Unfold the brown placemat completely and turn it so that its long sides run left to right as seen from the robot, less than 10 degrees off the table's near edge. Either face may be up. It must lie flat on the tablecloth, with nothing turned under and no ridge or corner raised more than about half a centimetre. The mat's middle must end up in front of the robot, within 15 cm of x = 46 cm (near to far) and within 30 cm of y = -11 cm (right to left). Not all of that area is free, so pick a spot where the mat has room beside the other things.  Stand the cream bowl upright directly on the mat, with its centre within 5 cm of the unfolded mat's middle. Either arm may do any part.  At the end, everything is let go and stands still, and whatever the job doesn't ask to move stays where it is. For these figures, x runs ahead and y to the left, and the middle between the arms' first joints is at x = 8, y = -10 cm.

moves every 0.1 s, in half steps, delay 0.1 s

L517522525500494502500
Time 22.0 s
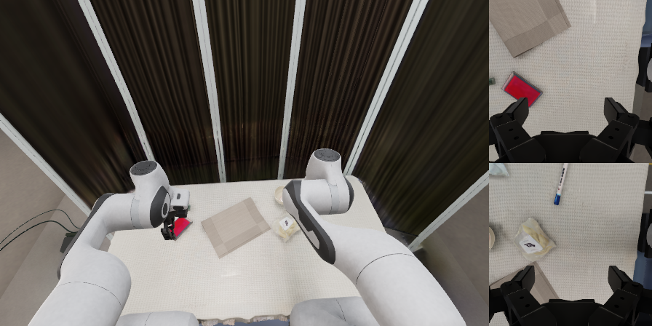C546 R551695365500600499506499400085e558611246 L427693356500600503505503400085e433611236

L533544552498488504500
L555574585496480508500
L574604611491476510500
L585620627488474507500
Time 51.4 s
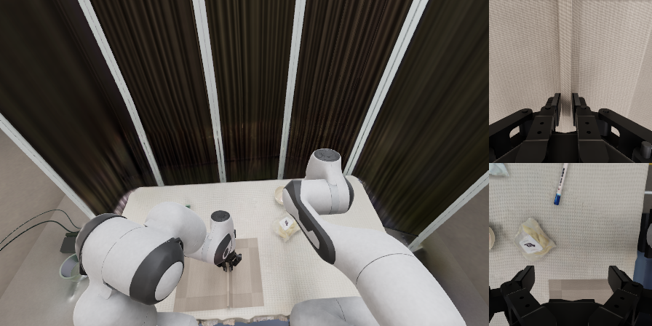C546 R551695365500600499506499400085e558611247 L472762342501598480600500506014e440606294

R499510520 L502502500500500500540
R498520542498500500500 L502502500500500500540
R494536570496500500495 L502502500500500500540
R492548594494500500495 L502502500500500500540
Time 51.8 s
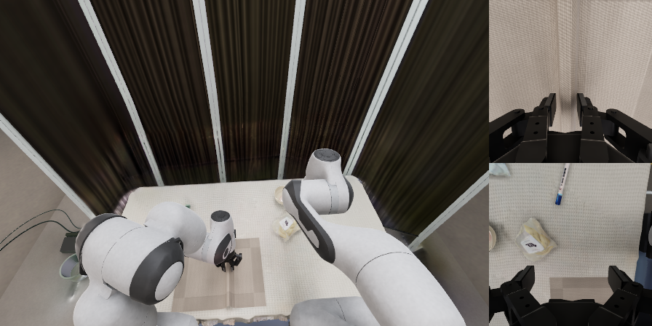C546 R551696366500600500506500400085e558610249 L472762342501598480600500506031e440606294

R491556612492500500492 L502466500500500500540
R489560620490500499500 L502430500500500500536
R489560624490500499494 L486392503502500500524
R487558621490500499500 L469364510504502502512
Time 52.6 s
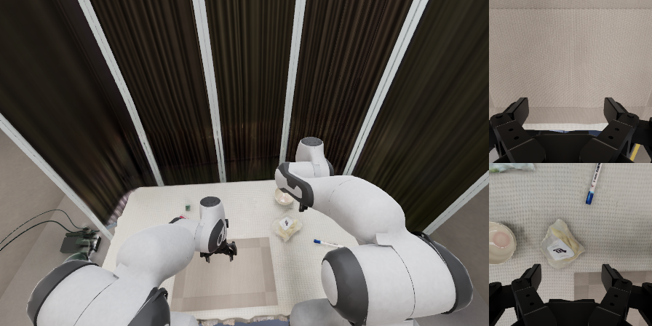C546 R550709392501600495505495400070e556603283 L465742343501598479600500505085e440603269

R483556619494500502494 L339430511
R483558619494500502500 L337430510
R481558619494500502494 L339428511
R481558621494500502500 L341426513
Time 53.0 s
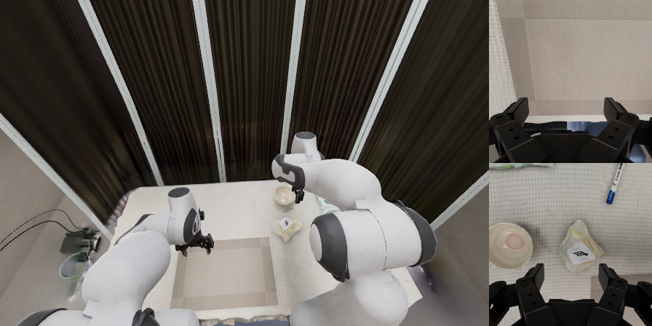C546 R549717408501600491505491401063e554606304 L440729345503598480600498507085e439605256

R479558621494500502494 L341420517
R479558619492500502500 L341418519
R479558617492500502494 L355426519
R479558615492500502500 L369436518498500506500
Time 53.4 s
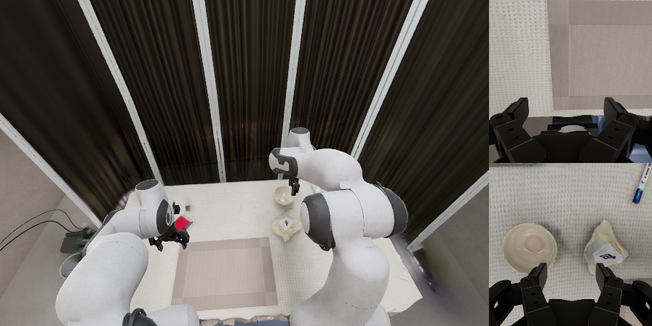C546 R548725424501599490506490401057e553613321 L418718347504598481600498506085e440606252

R479558615492500502494 L397450514498500506500
R481558615492500502500 L417464511496500506500
R481558615492502502494 L443480509494502508500
R481558617492502502500 L461492508494502508500
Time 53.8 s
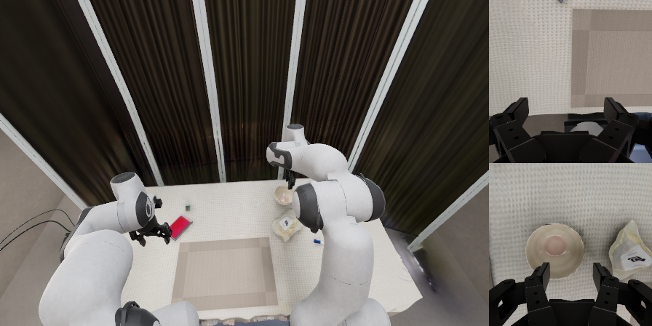C546 R547732438502599487506487401051e552623335 L405710348504599483600497507085e440606252

R480554607492502502495 L471498508494502508500
R480548597494502502500 L474500506492500506500
R481540579 L474500506492500506500
R482530563 L473500508494500508500
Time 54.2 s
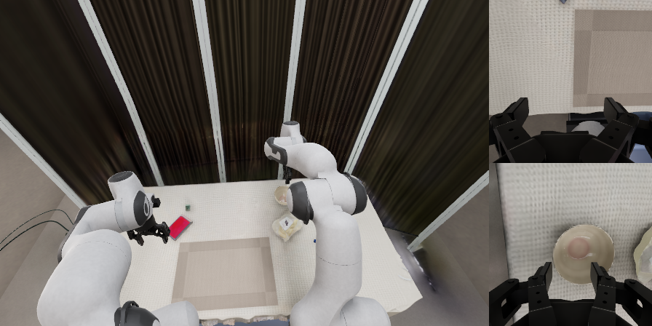C546 R546739451502599484506484402046e551636348 L404710348504599483600497506085e440606252

R486518541 L477502509494500506500
R486510525 L483504509496498504500
R487504515 L492504506
R487502509 L496504504
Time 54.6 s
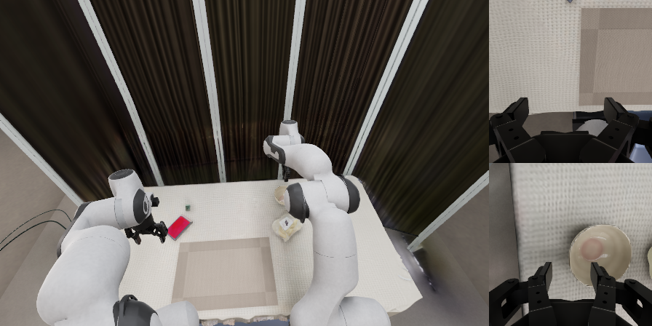C546 R545742457502599484506483402046e551644352 L401709349501598481600500505085e439605254

R488504507
R490506505
R492508504 L502496498
R496506502 L502496498
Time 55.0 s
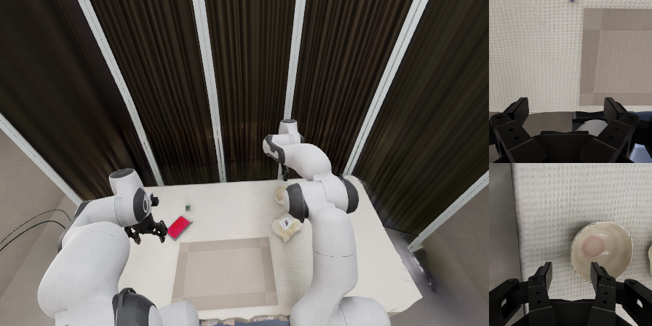C546 R544742458501599483505483402046e551645353 L401710349501598480600500506085e438605256

L502496498
L502498496
L502498496
L502498496
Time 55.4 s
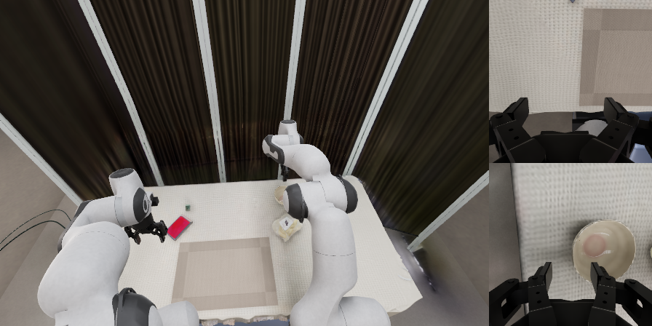C546 R544742458501599483505483402046e550646354 L401710349501598480600500506085e438605256

L502498496
L502498496
L502498496
L502498496
L502498496
L502500496
L504502496
L504504496
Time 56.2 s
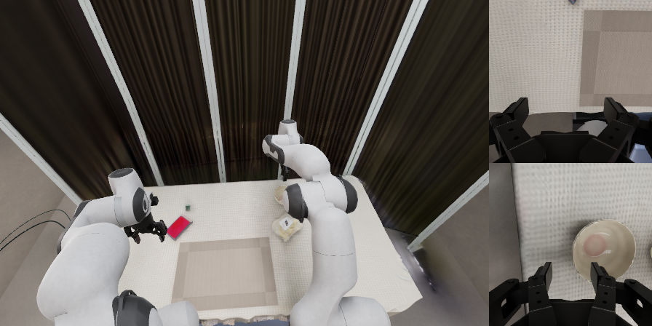C546 R544742458501599483505483402046e550646354 L401709349501598481600501506085e438605255

L502504496
L502502498
hold
hold
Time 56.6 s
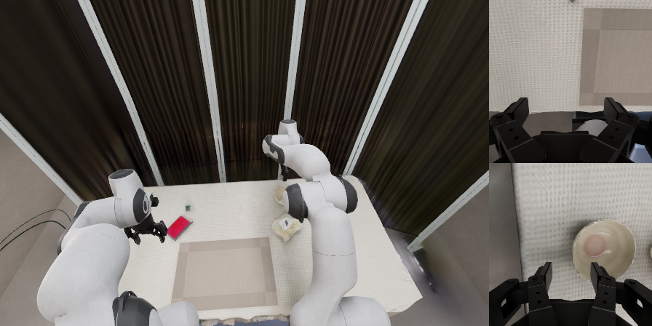C546 R544742458501599483505483402046e550646354 L401710349501598481600500506085e438605255

hold
R502524492
R503546486498500500500
R501548488
R500556492
R500556498
R500556500
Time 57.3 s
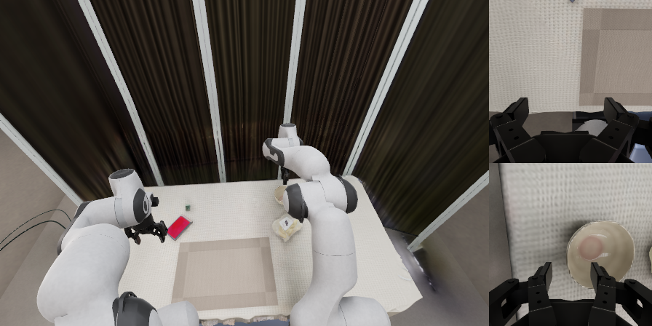C546 R544747455501598481505480402046e550646354 L401710349501598481600501506085e438605255

R500554502
R500540504
R500536506
R500532508
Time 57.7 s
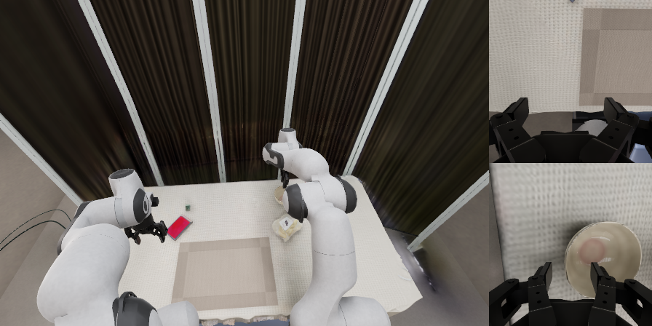C546 R544752454501598480505480402046e550647354 L401710349501598481600501506085e438605255

R500532508
R500534508
R500536508
R500536508
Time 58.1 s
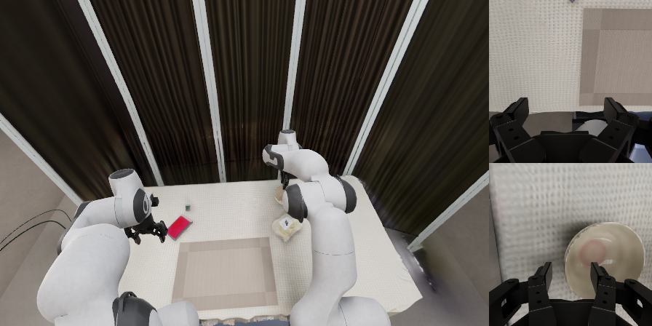C546 R544755453501598480505480402046e550647354 L401710349501598481600501506085e438605255

R500530508
R499524510
R499518510504498500460
R499516510504498500460
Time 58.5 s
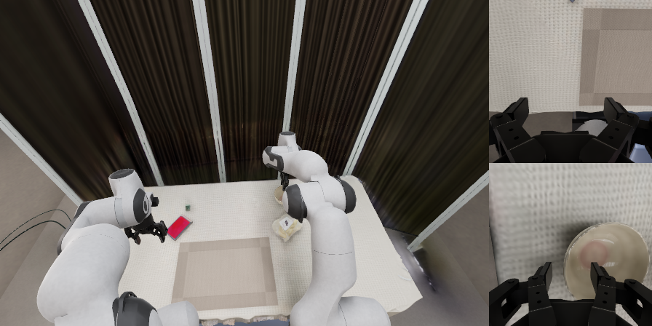C546 R544757453501598480505480402044e550648355 L401710349501598481600501506085e438605255

R499516512504498500460
R499516512504498500472
R500516508502498500488
R500512506502498500495
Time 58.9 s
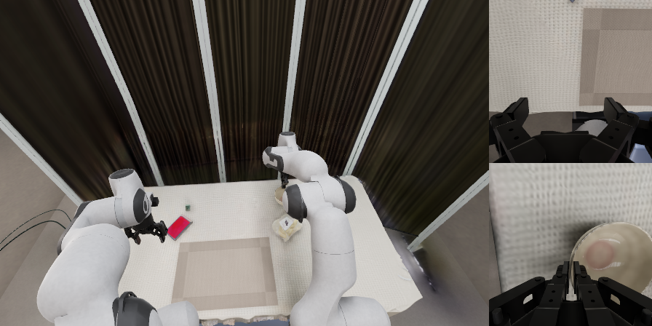C546 R544758454501598481505481402005e550648355 L401710349501598481600501506085e438605255

R500512506502498500495
R500512504500498500495
R500512504
R500512504
R500512504
R500512504
R500512504
R500512504
R500512504
R500512504
R500512504
R500512504
R500512504
R500512504
R496478504502498500495
R494444506
R486414497
R479388485
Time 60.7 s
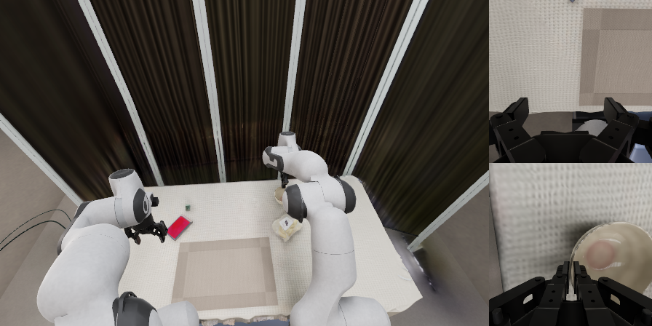C546 R544757455501598482505482402005e550648354 L401710349501598481600501506085e438605255

R477386475
R480396467
R486426465
R492454465
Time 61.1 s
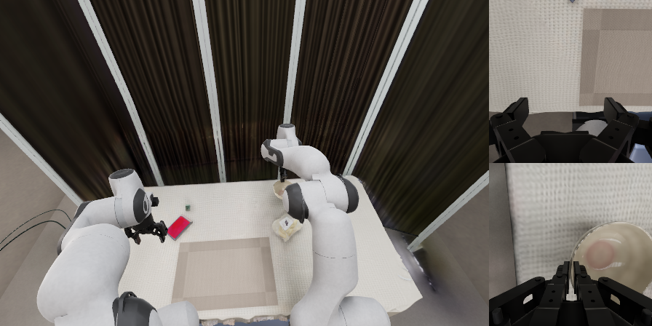C546 R541744455501599485506485401005e550643352 L401710349501598481600501506085e438605255

R496472470
R498480472
R497480476
R497476478
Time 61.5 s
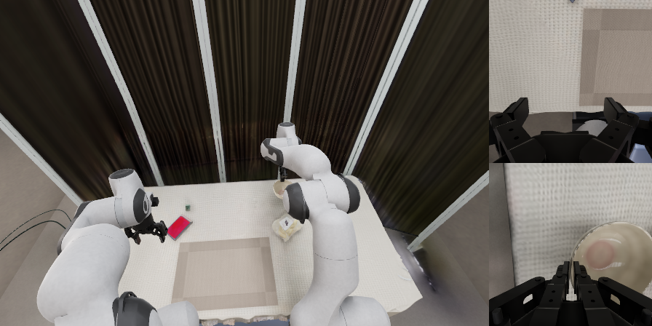C546 R541743454501599484507484402005e550641350 L401710349501598481600501506085e438605255

R497474480
R497478484
R499486490
R500496496
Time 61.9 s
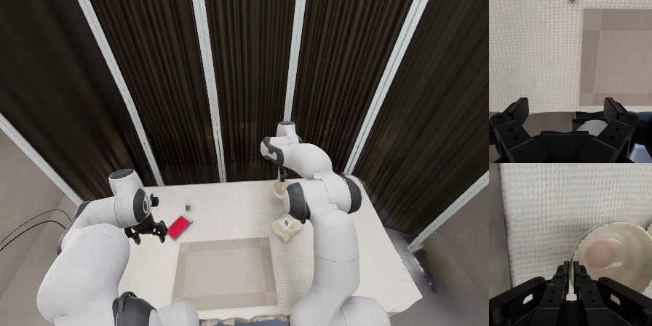C546 R541740452501598483506483402005e550639349 L401710349501598481600501506085e438605255

R500504500
R502508502
R502508504
R502506506
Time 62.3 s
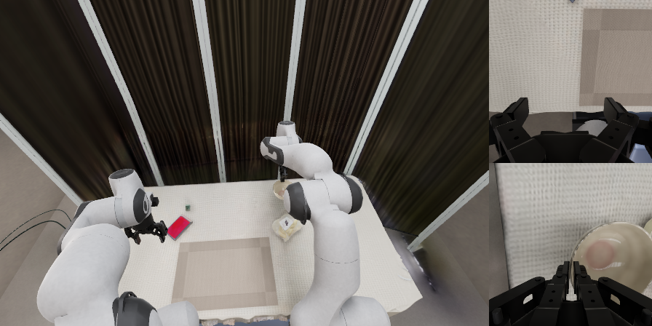C546 R540739450501598482506482402005e550638348 L401710349501598481600501506085e438605255

R502504508
R502504508
R502504508
R502504508
R502504508
R502504508
R502504508
R502502508
R502502506
R502500506
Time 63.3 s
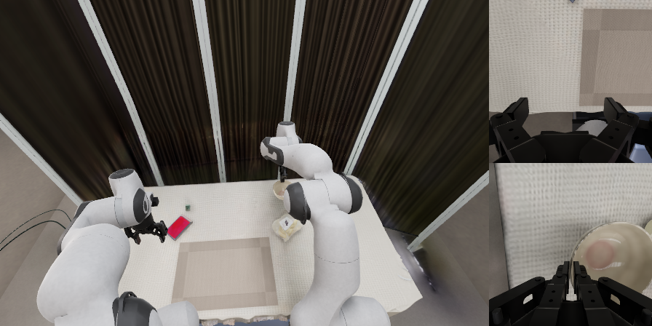C546 R540740451501598482506482402005e550638349 L401710349501598481600501506085e438605255

R502500504
hold
hold
hold
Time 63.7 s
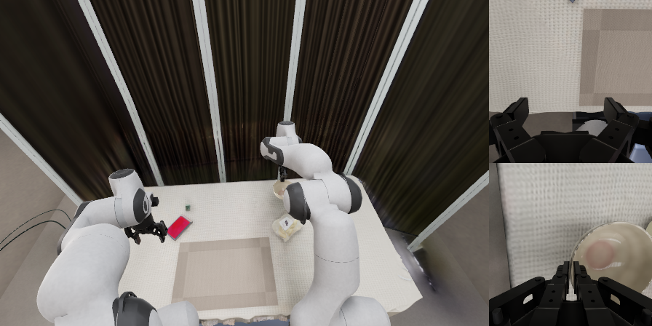C546 R540740451501598483506483402005e549638349 L401710349501598481600501506085e438605255

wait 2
R481498475
R463498452
R444498429
R452496431
R449488417
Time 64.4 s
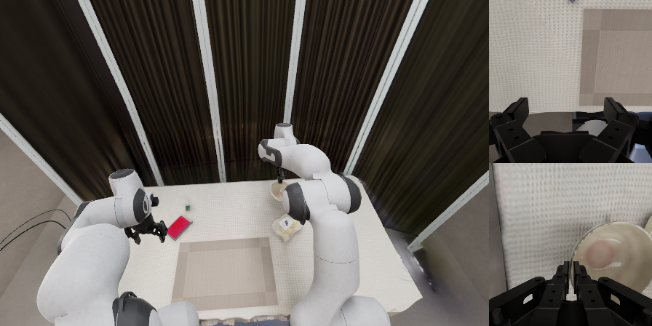C546 R536742449501598482506482402005e548637348 L401710349501598481600501506085e438605255

R449484409
R446482399
R459484413
R459484409
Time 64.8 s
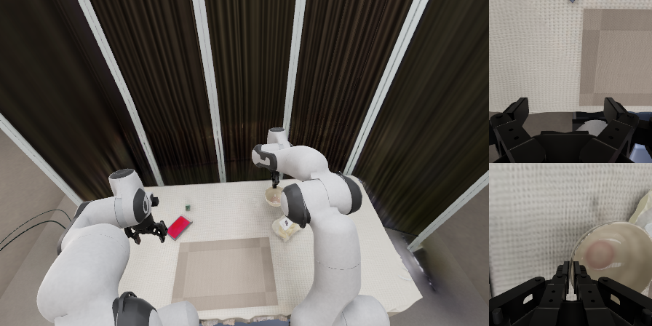C546 R528742441501598482506482402005e546632343 L401710349501598481600501506085e438605255

R455486405
R450488399
R461488414
R457486411
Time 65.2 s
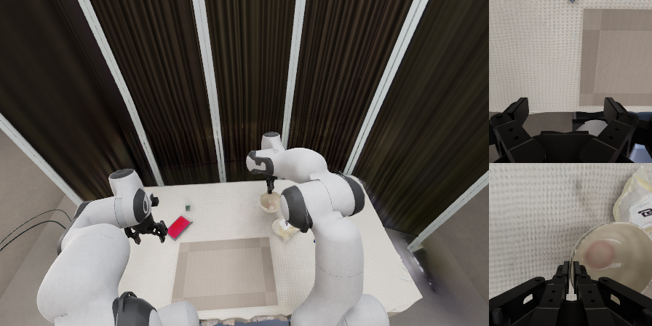C546 R521741431501598482506482402005e544626338 L401710349501598481600501506085e438605255

R455486409
R450486401
R461488416
R459486411
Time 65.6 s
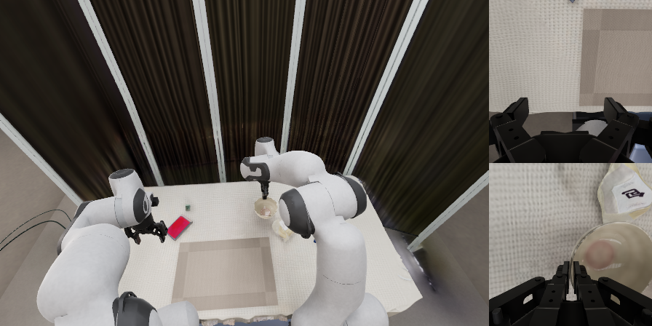C546 R514741423502598482506482402005e543622333 L401710349501598481600501506085e438605255

R457486409
R450488401
R463488416
R459488411
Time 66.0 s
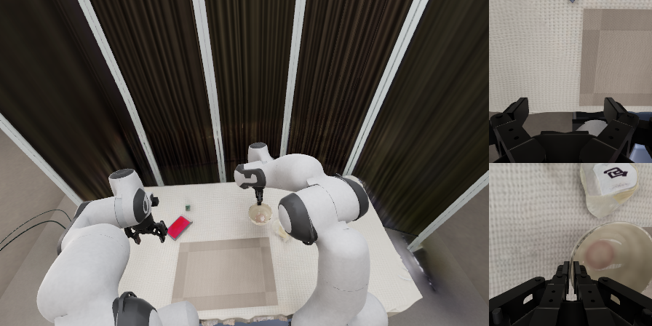C546 R507741414502598482507482402005e541619328 L401710349501598481600501506085e438605255

R457488409
R450488401
R463488416
R461488414
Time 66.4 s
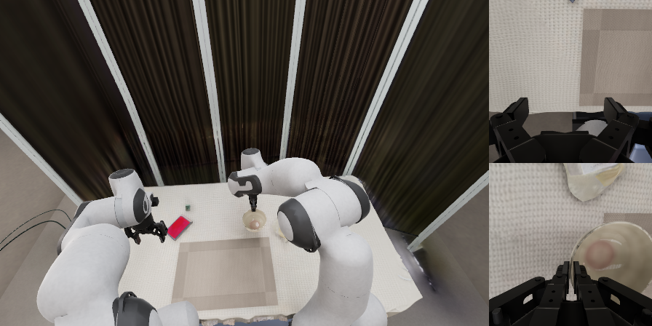C546 R499741405503598482507482402005e540616323 L401710349501598481600501506085e438605255

R459488409
R454488403502504504495
R465490418
R463488414
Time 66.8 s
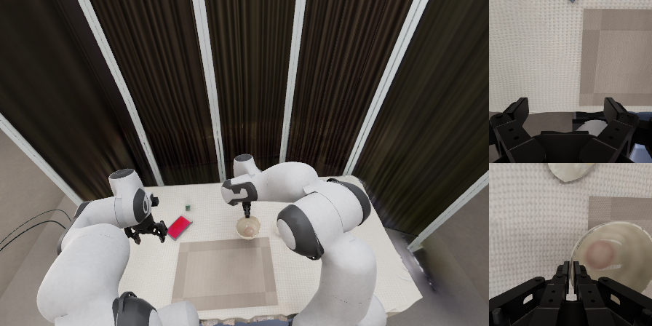C546 R492741396502598482507482402005e539614319 L401710349501598481600501506085e438605255

R463488412
R456490403
R469490418
R467490416
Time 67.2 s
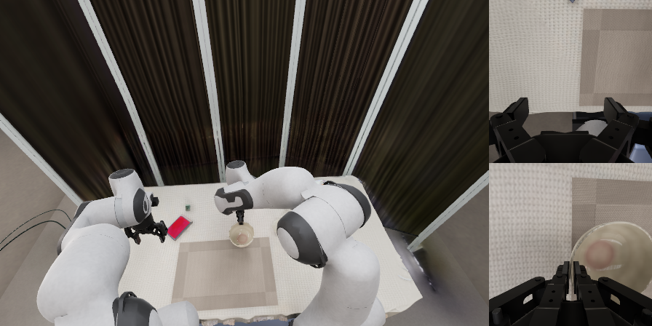C546 R485741386502598482507482402005e538612315 L401710349501598481600501506085e438605255

R465492412
R457494405
R456508401
R456520401
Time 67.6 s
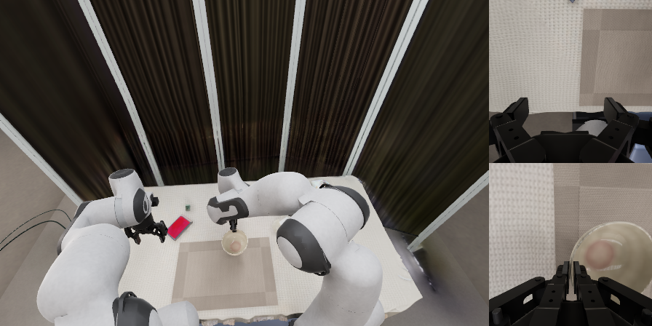C546 R477741377502598482506482402005e537611312 L401710349501598481600501506085e438605255

R463528408
R473538420
R480542435
R485544447
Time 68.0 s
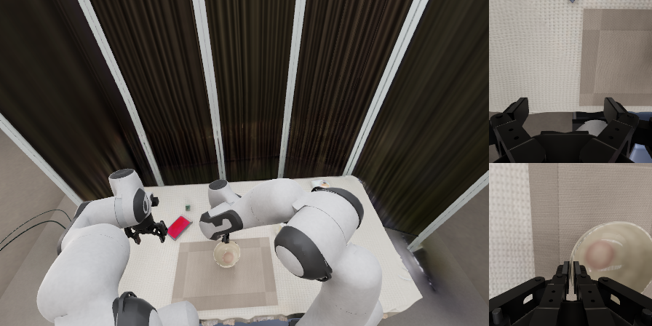C546 R469745366502599483507483402005e534611310 L401710349501598481600501506085e438605255

R489544455
R490542461
R494532468
R498528474
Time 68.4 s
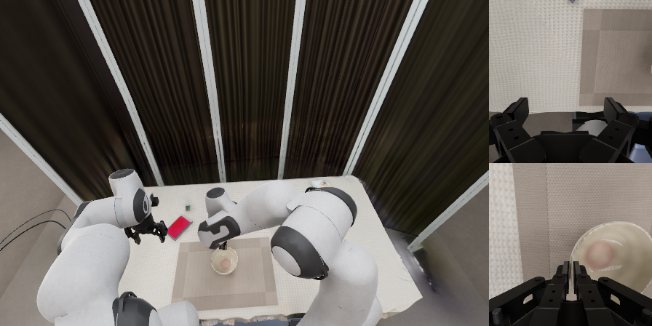C546 R467751362501599483506483402005e532612311 L401710349501598481600501506085e438605255

R499524478
R501524478
R503526478
R503528478
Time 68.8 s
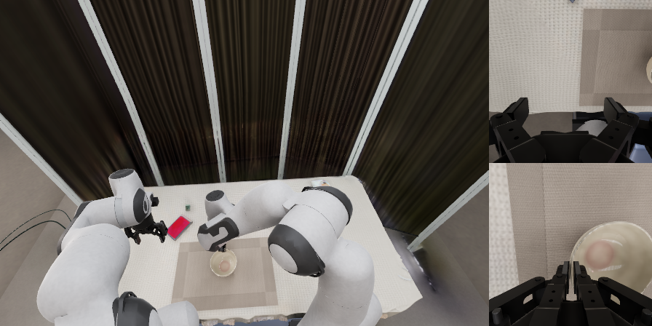C546 R466753361501599483506483402005e531613313 L401710349501598481600501506085e438605255

R503526478
R505520480
R507514482
R507510484
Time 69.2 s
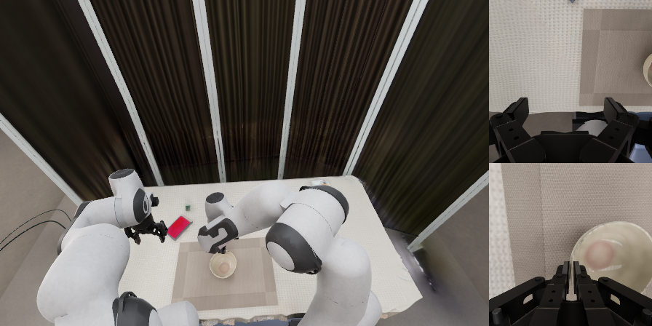C546 R465756360501598482506482402005e530614314 L401710349501598481600501506085e438605255

R507506484
R507506484
R507504486
R507504486
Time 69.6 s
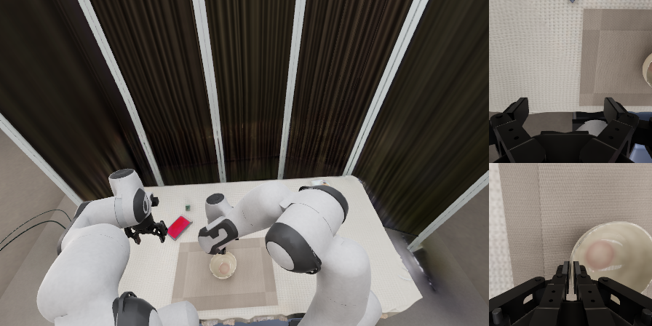C546 R465757360500598483506483402005e530614314 L401710349501598481600501506085e438605255

R507504486
R507504486500500500535
R507504486500500500535
R507504486500500500534
R505500490500500500521
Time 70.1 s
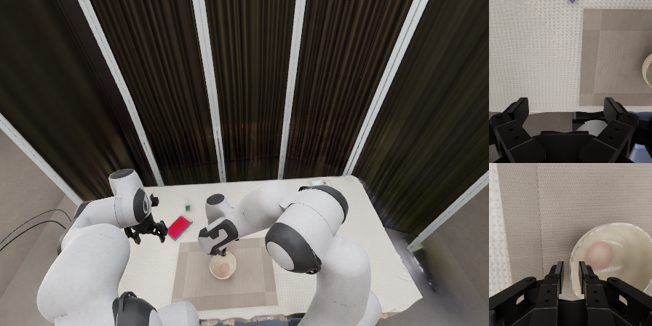C546 R466757359501598483506483402025e530614314 L401710349501598481600501506085e438605255

R502496496500500500508
R502494500
R502492502
R502492502
R502492502
R502494502
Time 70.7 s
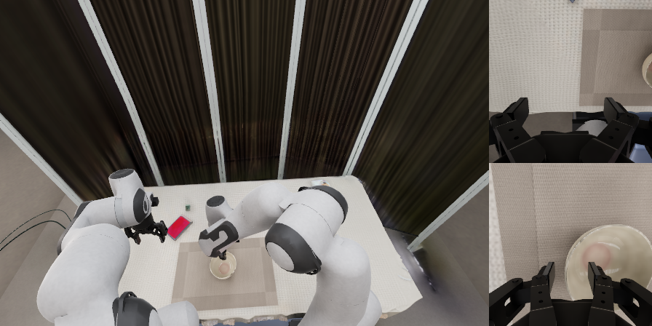C546 R466758358501598483506483402040e530614314 L401710349501598481600501506085e438605255

R502494500
hold
R504470504
R504444508
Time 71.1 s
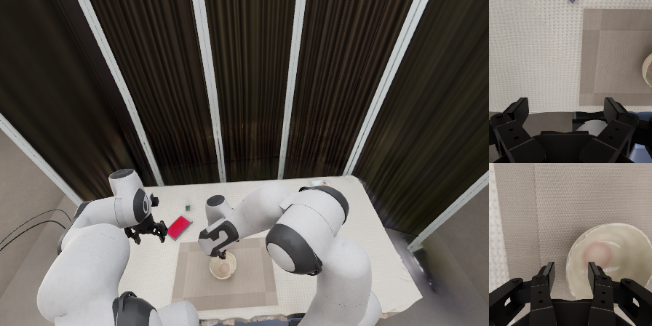C546 R466757358500599483506483402040e530613313 L401710349501598481600501506085e438605255

R515410513
R527384520
R547374523
R563374526
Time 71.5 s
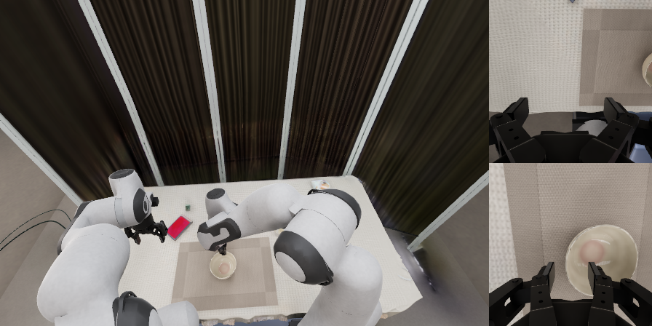C546 R468745360501599483504483402040e535610307 L401710349501598481600501506085e438605255

R567394522
R567412516
R554440507
R542458502
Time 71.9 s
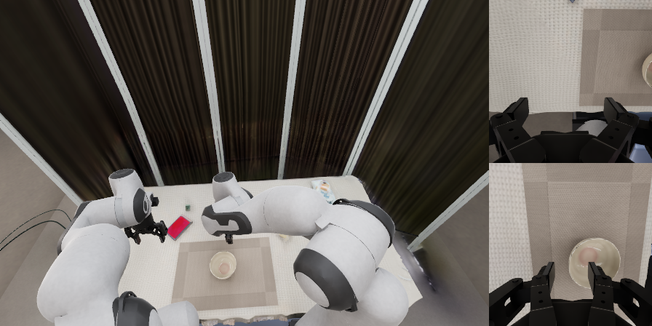C546 R477728364500599484504484401040e542605296 L401710349501598481600501506085e438605255

R526478500
R514492499
R508500500
R506504500
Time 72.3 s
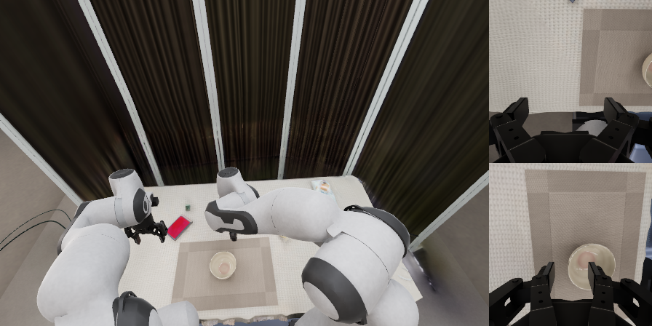C546 R480724364500599484504484401040e545604292 L401710349501598481600501506085e438605255

R506502500
R504502502
R504502502
hold
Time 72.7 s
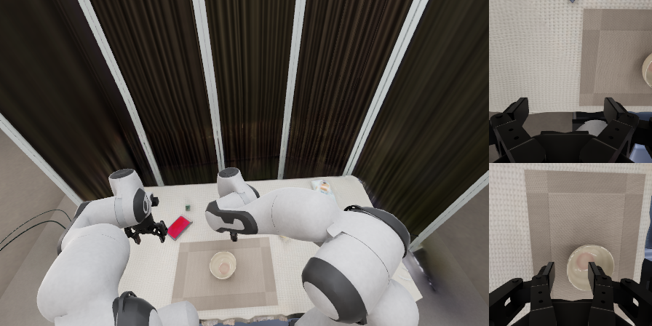C546 R481724364501599483505483402040e545604292 L401710349501598481600501506085e438605255

hold
hold
hold
hold
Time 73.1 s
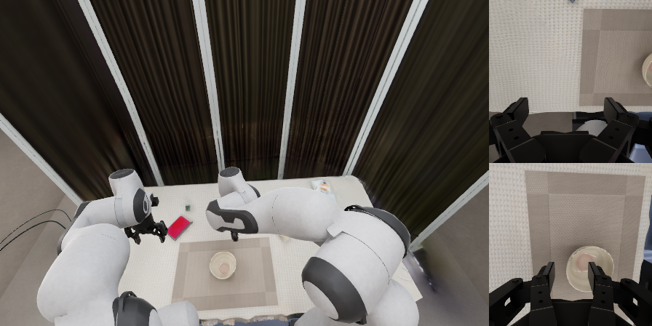C546 R481724364501599483506483402040e545604292 L401710349501598481600501506085e438605255

hold
hold
hold
hold
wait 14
